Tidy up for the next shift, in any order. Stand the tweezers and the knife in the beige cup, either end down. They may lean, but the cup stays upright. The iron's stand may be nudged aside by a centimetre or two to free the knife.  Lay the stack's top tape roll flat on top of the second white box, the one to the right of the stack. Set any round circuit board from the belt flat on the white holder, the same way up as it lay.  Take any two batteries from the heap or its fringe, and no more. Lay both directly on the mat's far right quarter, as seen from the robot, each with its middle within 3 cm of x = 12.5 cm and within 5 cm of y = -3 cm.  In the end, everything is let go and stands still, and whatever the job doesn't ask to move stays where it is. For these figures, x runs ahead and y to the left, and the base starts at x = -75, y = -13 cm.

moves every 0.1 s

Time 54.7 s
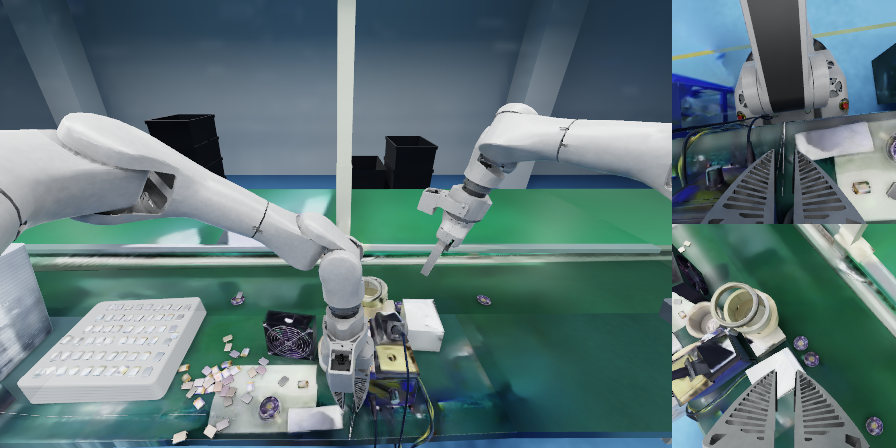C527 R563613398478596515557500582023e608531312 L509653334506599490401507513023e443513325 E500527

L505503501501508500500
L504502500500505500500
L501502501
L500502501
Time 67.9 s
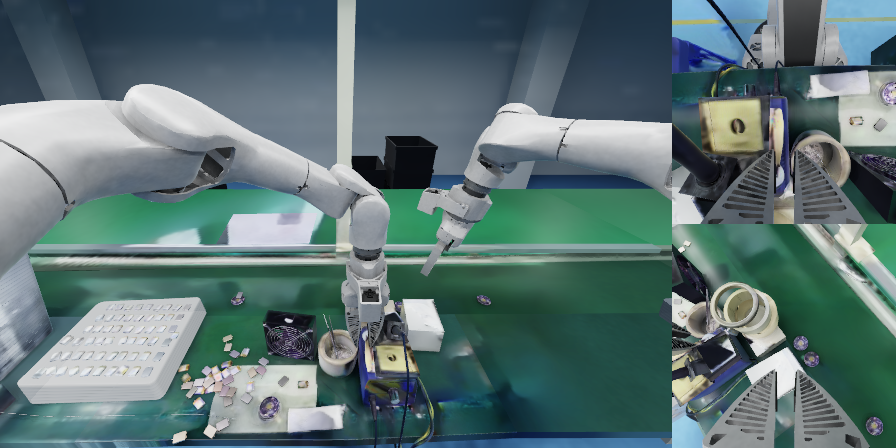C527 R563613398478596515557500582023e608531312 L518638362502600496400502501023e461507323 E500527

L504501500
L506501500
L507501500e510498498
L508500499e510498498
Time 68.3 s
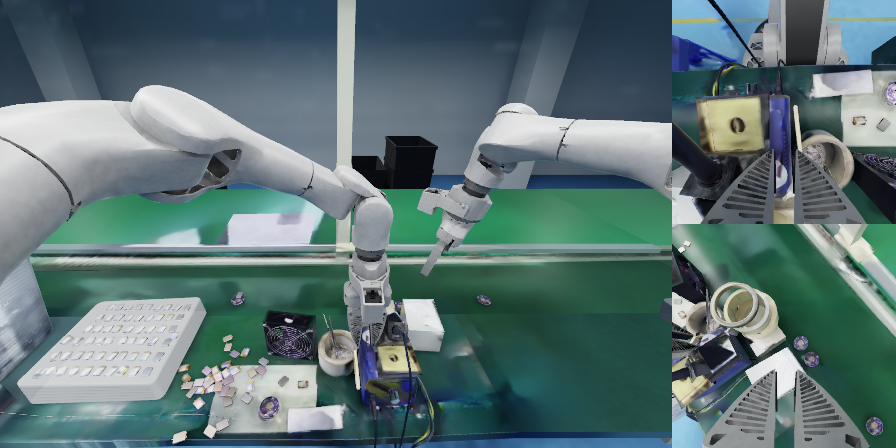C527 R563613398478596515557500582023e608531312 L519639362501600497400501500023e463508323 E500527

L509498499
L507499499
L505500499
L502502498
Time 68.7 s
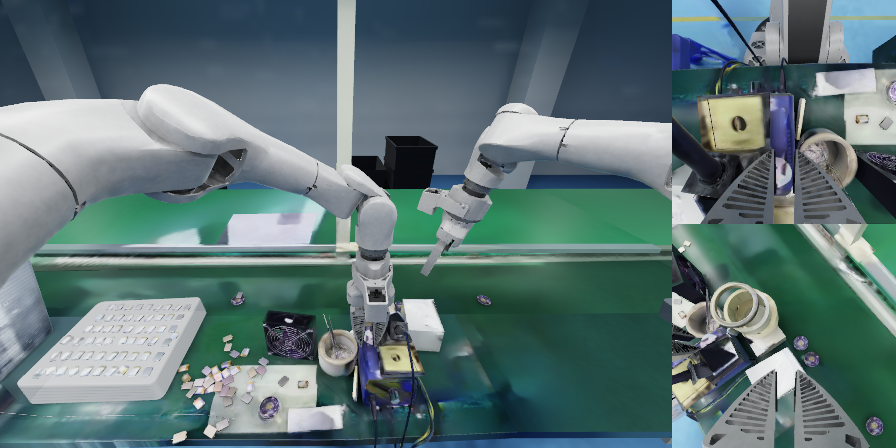C527 R563613398478596515557500582023e608531312 L520639362501600497400501500023e465507323 E500527

L500504497
L500503497
L499504498
L498505499
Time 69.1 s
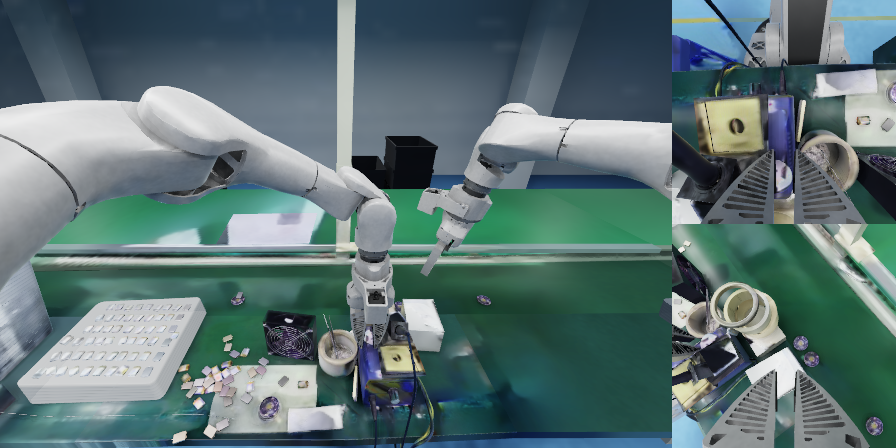C527 R563613398478596515557500582023e608531312 L520640362502600497400502501023e465508323 E500527

L498505499
L499503500
hold
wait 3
L498489502500499500500
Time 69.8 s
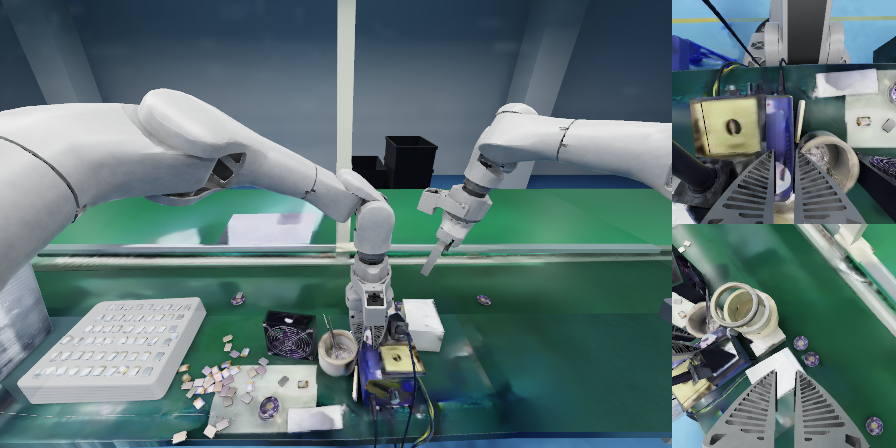C527 R563613398478596515557500582023e608531312 L520640362502600497400502500023e464508323 E500527

L497476504
L494480510500498499500
L491491513500497499500
L490497512500497500500
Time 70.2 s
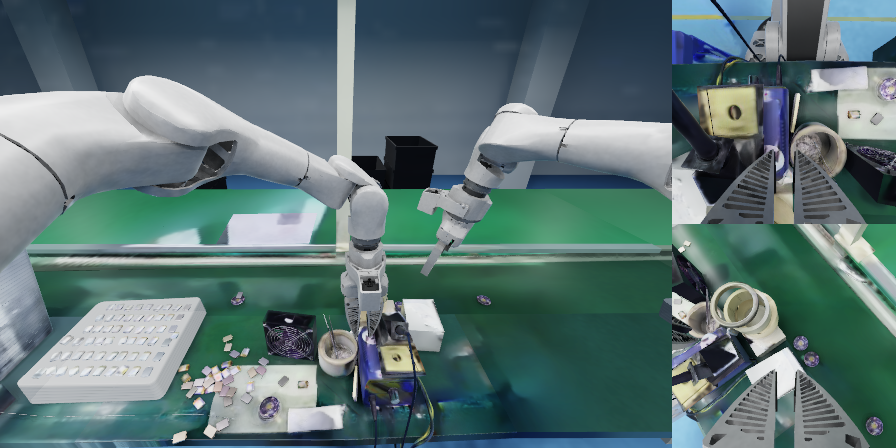C527 R563613398478596515557500582023e608531312 L517635366502600497400502497023e462506323 E500527

L492499508
L494500506499498500500
L495500505
L496500504
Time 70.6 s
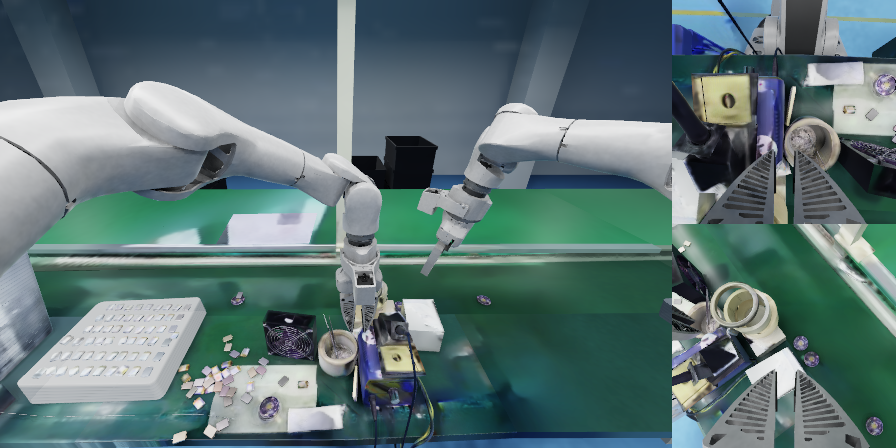C527 R563613398478596515557500582023e608531312 L515634369502600497400502495023e462507323 E500527

L497500503e505498499
L497500502499499500500e505497498
L500497503
L500497504
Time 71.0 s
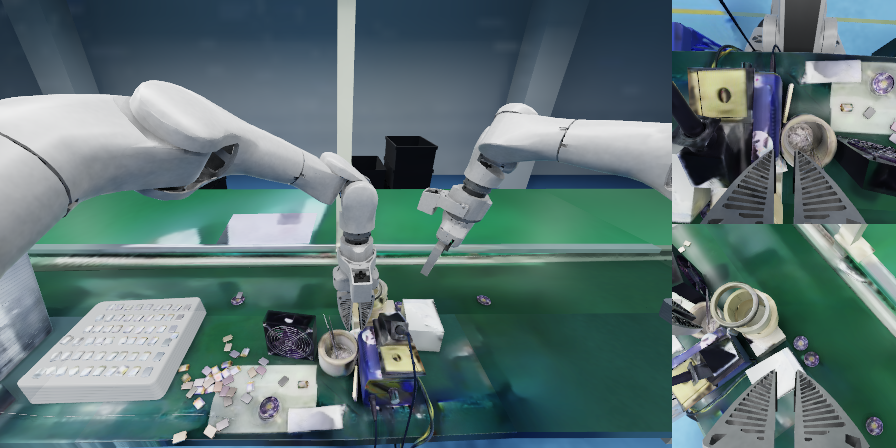C527 R563613398478596515557500582023e608531312 L513634371502600497400502494023e463507323 E500527

L500499501
hold
L501500498
L501500498
L501500498
hold
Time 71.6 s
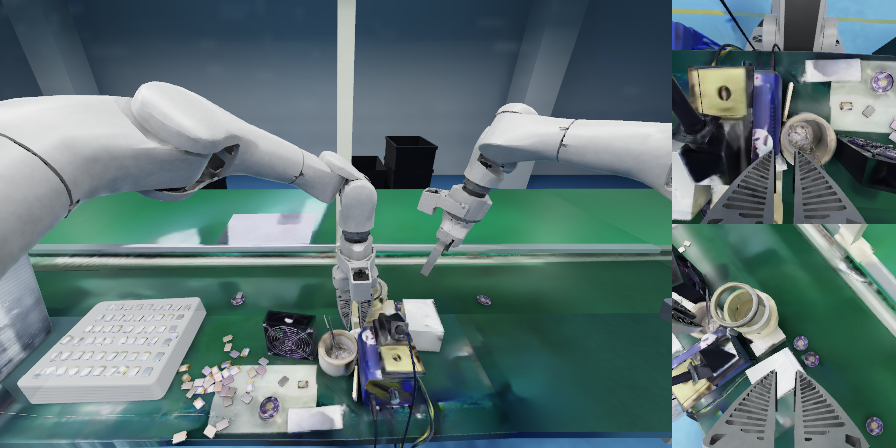C527 R563613398478596515557500582023e608531312 L513634371502600497400502494023e464507323 E500527

hold
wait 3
L506500491500499500500
L510500483
L510499484501498500500
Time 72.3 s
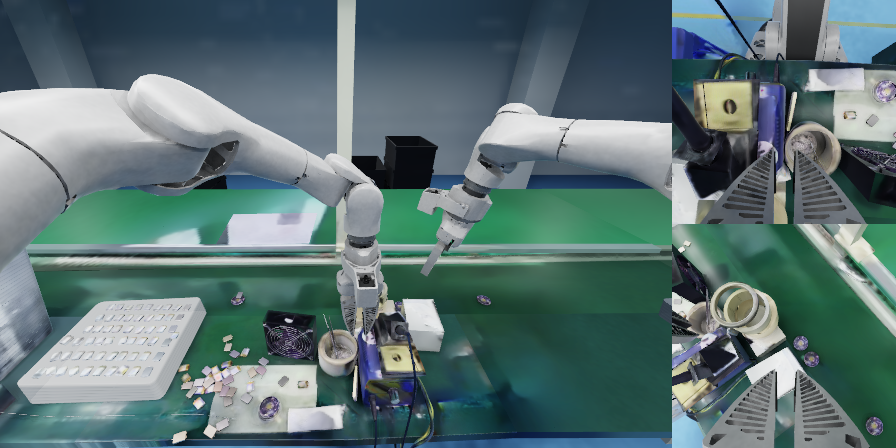C527 R563613398478596515557500582023e608531312 L516635366502600496400502494023e464505322 E500527

L505499494
L504499496
L505499494
L506499493
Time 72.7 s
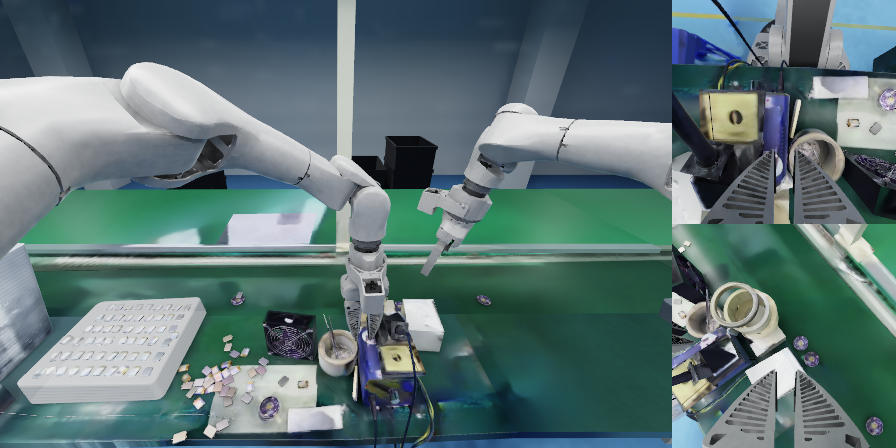C527 R563613398478596515557500582023e608531312 L517635362502600496400501493023e463503322 E500527

L505499496501498499500
L504499497
L503499498
L503499498
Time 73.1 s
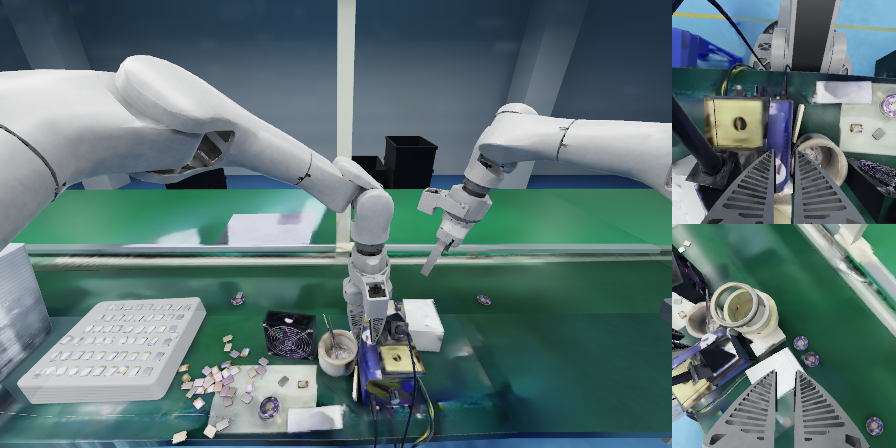C527 R563613398478596515557500582023e608531312 L519635360502600497400502492023e463502321 E500527

L503499498
L504499498
L503499500
L502499501
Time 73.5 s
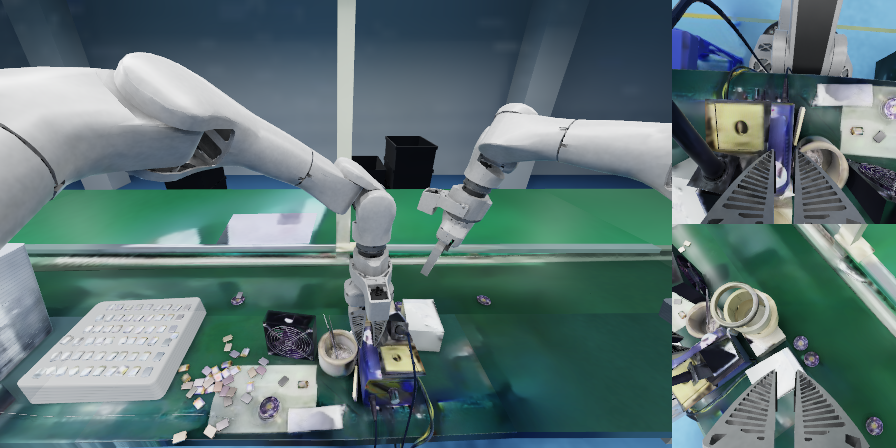C527 R563613398478596515557500582023e608531312 L519635359502600497400502492023e463501321 E500527

L502499501
L502499502
L502499502
L502499502
L501499502
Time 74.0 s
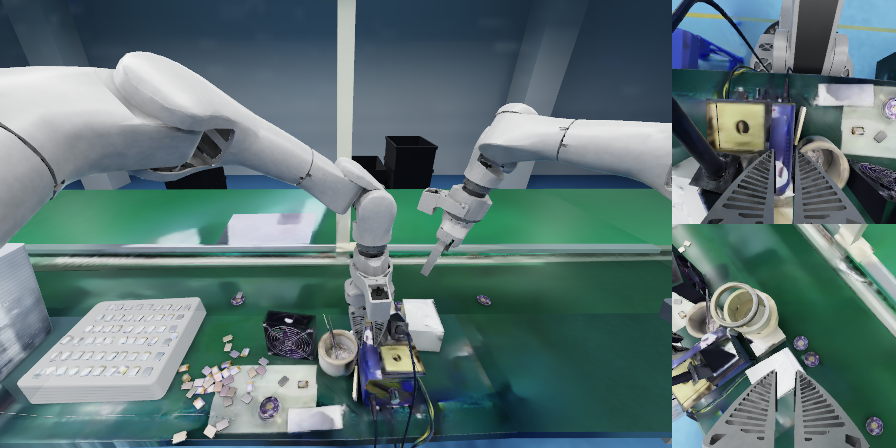C527 R563613398478596515557500582023e608531312 L520635359502600497400502491023e462500321 E500527

hold
hold
L492503494506500497495
L483506487512501493495
L474506485515501491492
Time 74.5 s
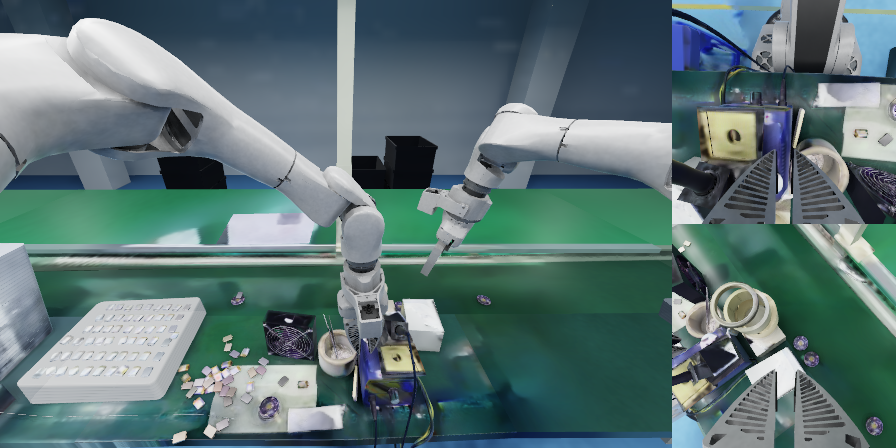C527 R563613398478596515557500582023e608531312 L516637356509599507401510493018e455495320 E500527

L476503486515501491494
L477503485515501491500
L479504485515501491500
L484508485514501491500
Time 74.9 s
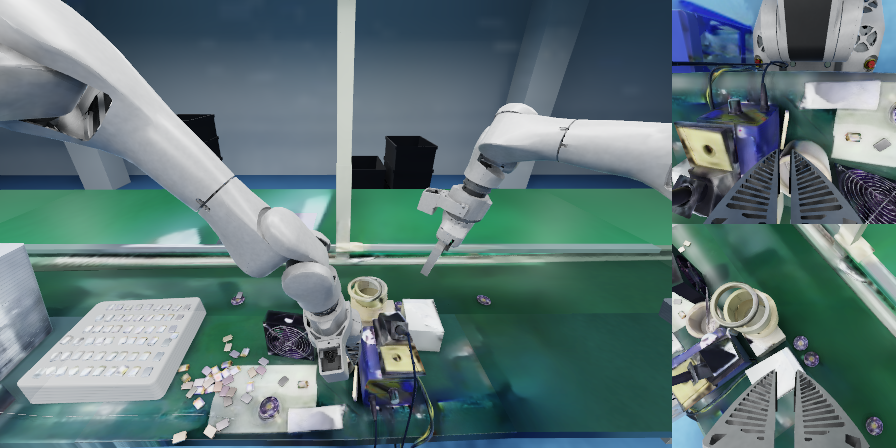C527 R563613398478596515557500582023e608531312 L508640350522594528403523499013e442490317 E500527

L489511485513501491500e483520507
L497517484512501492500e495533514
L502521484509501493500
L504519486506501495500
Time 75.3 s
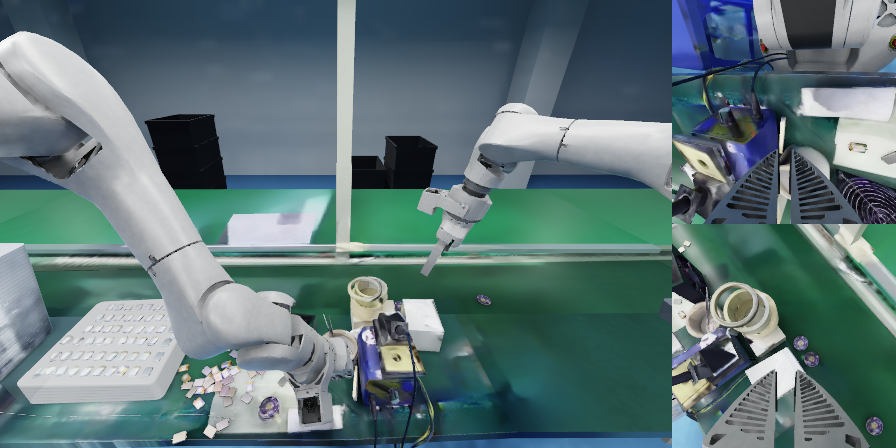C527 R563613398478596515557500582023e608531312 L506646346532585542406533505013e441501321 E500527

L504516489504501497500
L505514491503501498500
L504513491503501498500
L504510493503501498500
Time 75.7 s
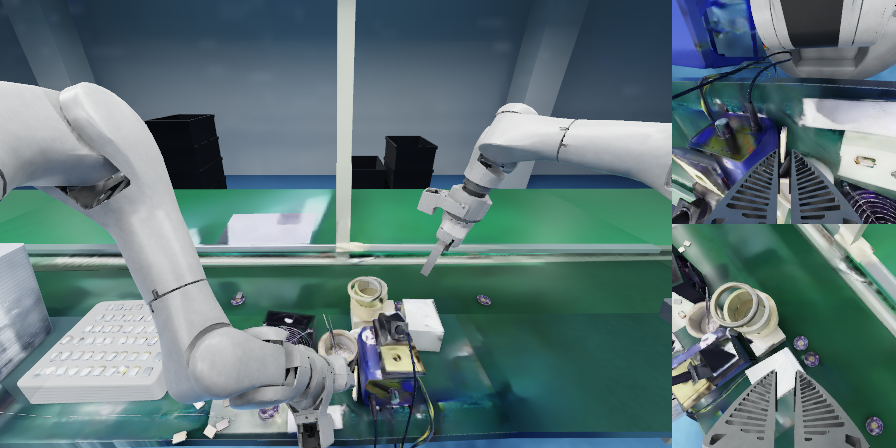C527 R563613398478596515557500582023e608531312 L508650344535581547407536508013e445510324 E500527

L503509494
L503507495501500499500
L502506496502500499500
L501506496
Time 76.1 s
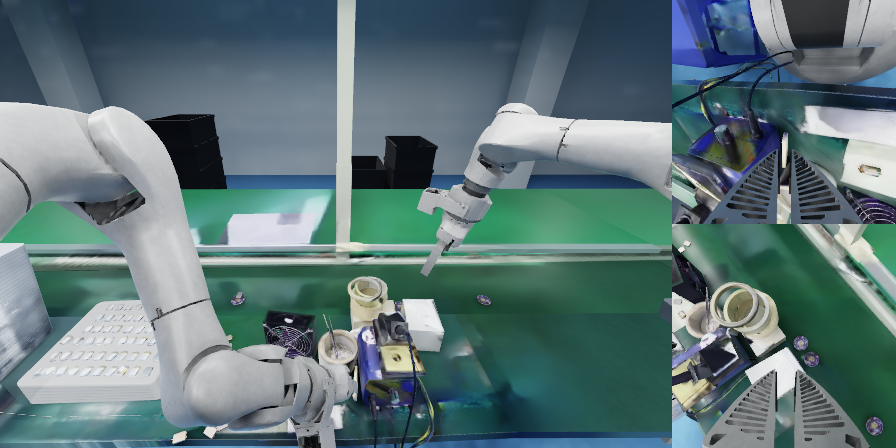C527 R563613398478596515557500582023e608531312 L509652342536579549407537509013e447516325 E500527

L501507496501501499500e498515502
L501505498e495513501
L498505498
L499502499
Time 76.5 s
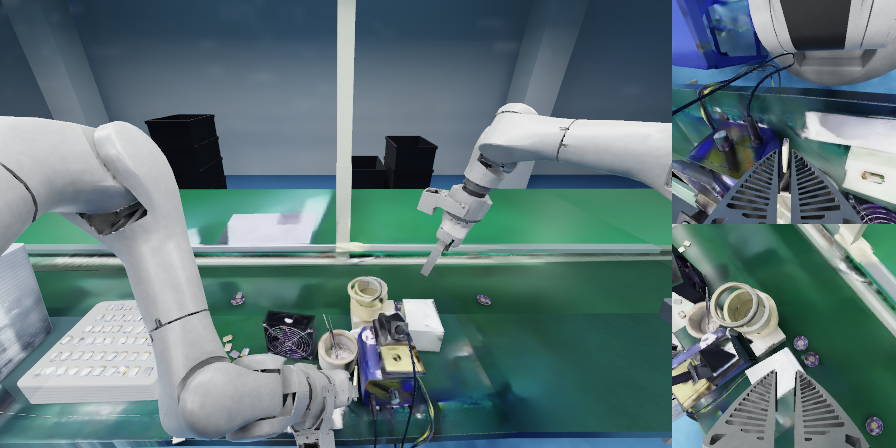C527 R563613398478596515557500582023e608531312 L509654341537579549408538510013e447519326 E500527

hold
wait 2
L502506503
L504510506
L504510504
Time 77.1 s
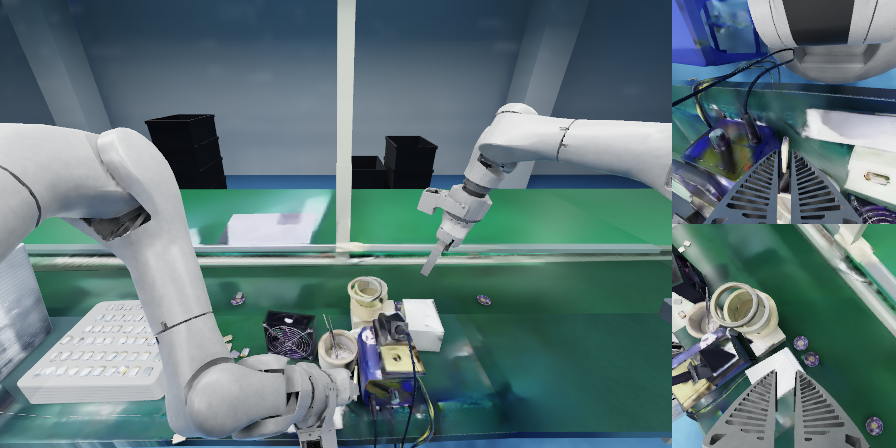C527 R563613398478596515557500582023e608531312 L510655344537578550408538509013e447521326 E500527

L504510501
L504508501
L503507500e495509500
L502506499e493508500
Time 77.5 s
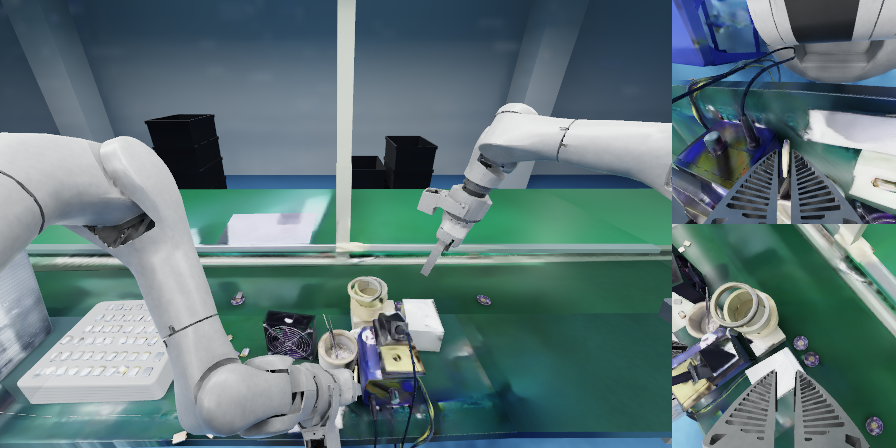C527 R563613398478596515557500582023e608531312 L511658345537578550408538510013e447523326 E500527

L501506499
L502505500
L502505500
L502506500
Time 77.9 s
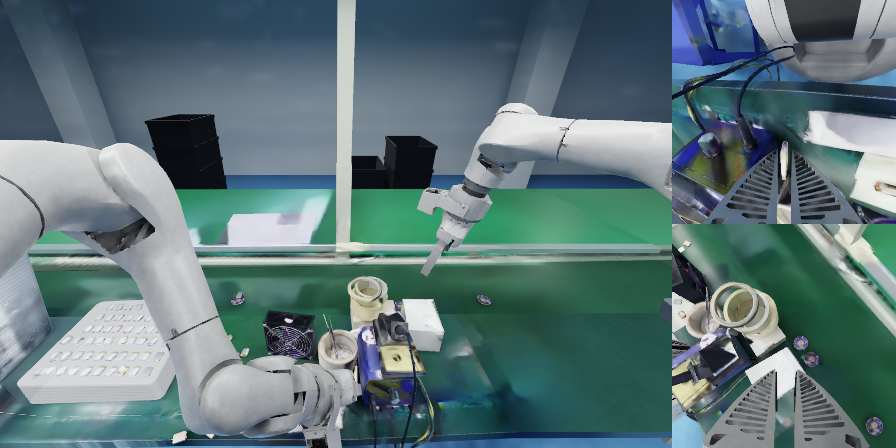C527 R563613398478596515557500582023e608531312 L512659346537578550408538509013e446525326 E500527

L502504499
L501502497
L501502497
L501502497
L501501497
L501501497
L501501498e497503500
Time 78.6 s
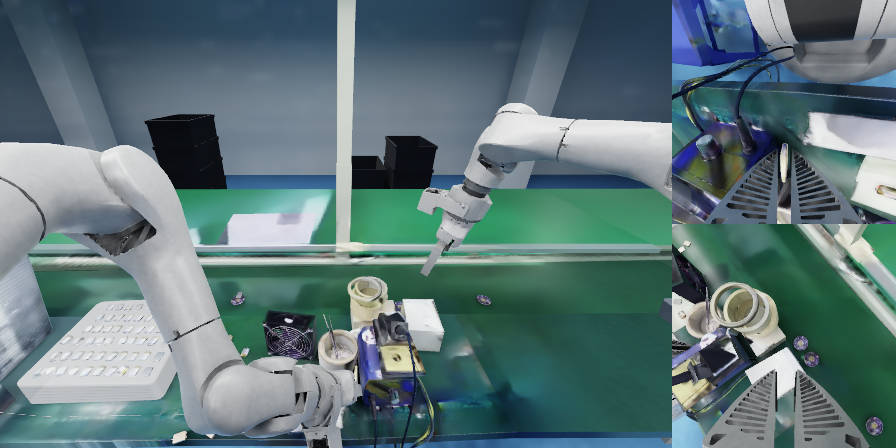C527 R563613398478596515557500582023e608531312 L512660346537579549408538510013e446525326 E500527

hold
hold
hold
hold
L499500501501500500495
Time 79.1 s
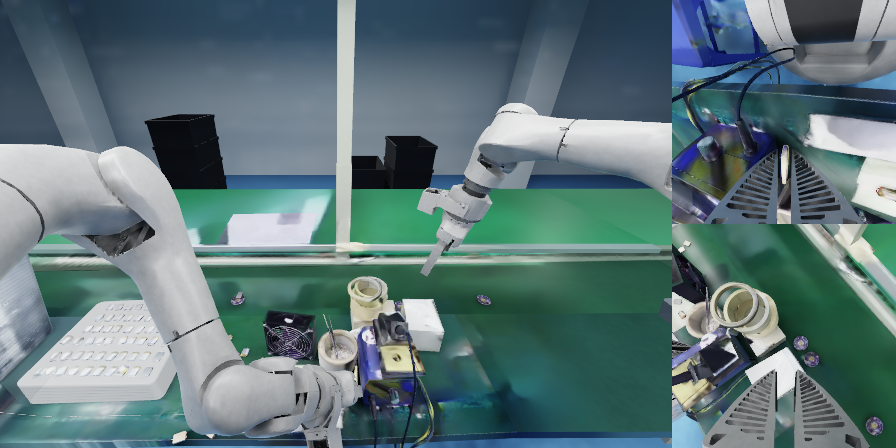C527 R563613398478596515557500582023e608531312 L512660345537579549408538510012e445525326 E500527

L500500500500500500495
L499500501500500500495
L500500501500500500495
L500500500500500500495
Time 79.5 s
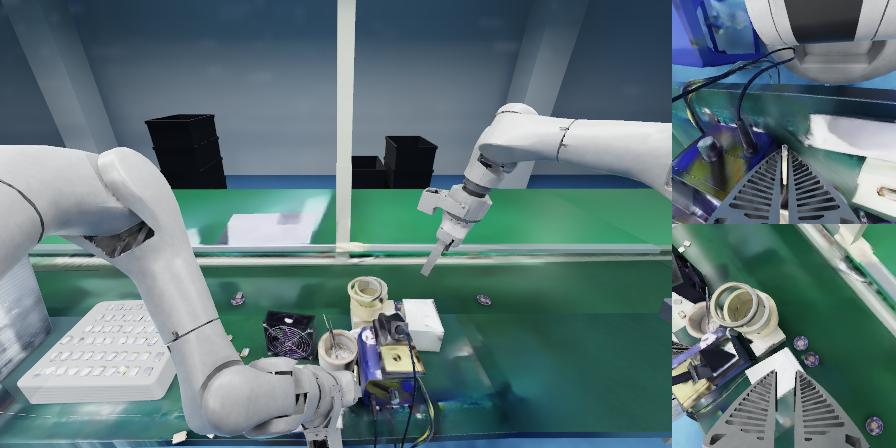C527 R563613398478596515557500582023e608531312 L512660345537579549408538510006e445526326 E500527

L500500500500500500495
L500500500500500500507
hold
hold
hold
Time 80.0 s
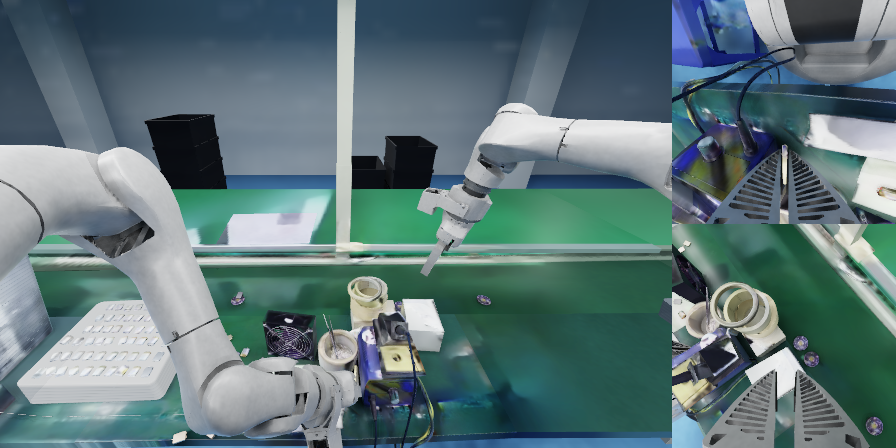C527 R563613398478596515557500582023e608531312 L512660345537579549408538510006e445526326 E500527

L499499492
L498498484
L498496479
L499496479
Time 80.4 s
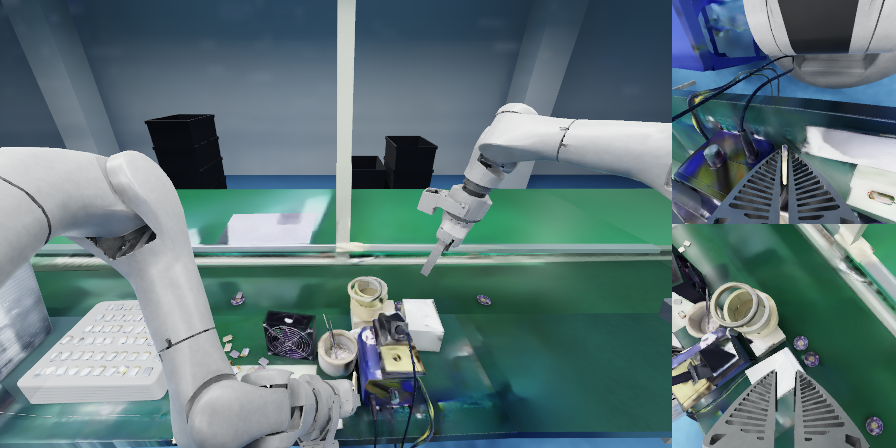C527 R563613398478596515557500582023e608531312 L511659340537579549408537510006e446527326 E500527

L499490482499499498500e493507499
L498485484498497497500e484504499
L494477489497494495500
L493470492496493493500
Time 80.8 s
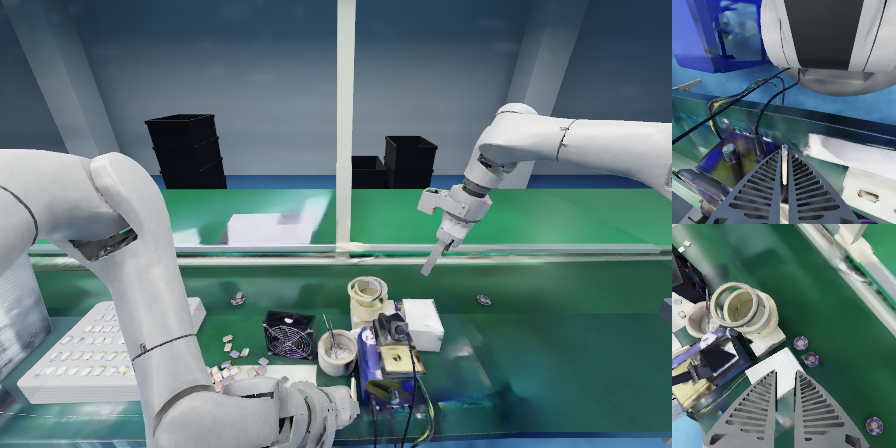C527 R563613398478596515557500582023e608531312 L510653333539579548409542504006e440526325 E500527

L494466499496492492500
L494465502495491491500
L496472504493490489500e440490479
L497477508493488488500e438498474
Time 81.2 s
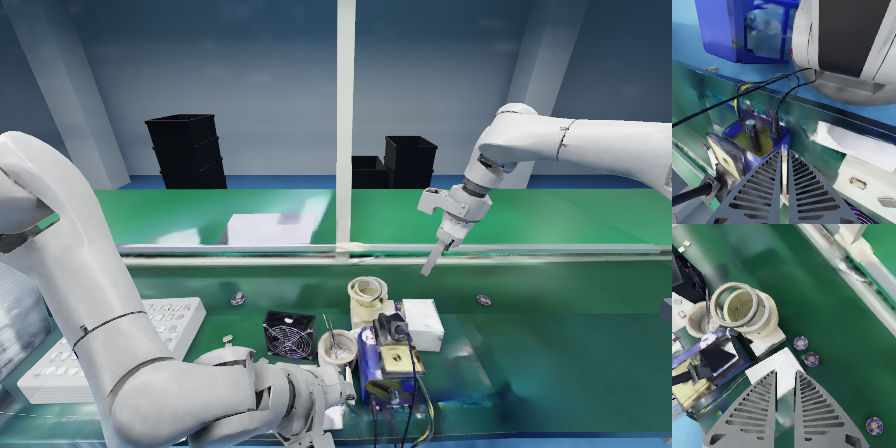C527 R563613398478596515557500582023e608531312 L508641334543577547416554489006e422521320 E500527

L497483511492487488500
L499488510491487487500
L500490510492487487500
L499491510492487487500
